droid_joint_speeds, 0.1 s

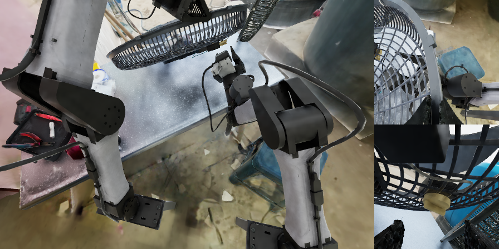R joints 24 143 74 85 4 -31, 561 5 131, 91 32 25, 16 -85 50, 53. L joints -8 122 147 -83 40 27, 445 58 330, 31 -69 -65, -78 -58 23, 8. Camera 57 -2 557, 42 18 -89, 20 -97 -10

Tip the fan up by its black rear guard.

[0.00, 0.00, -0.01, 0.01, 0.00, 0.00, 0.45, 0.02, 0.06, 0.12, -0.11, 0.03, 0.01, 1.00]
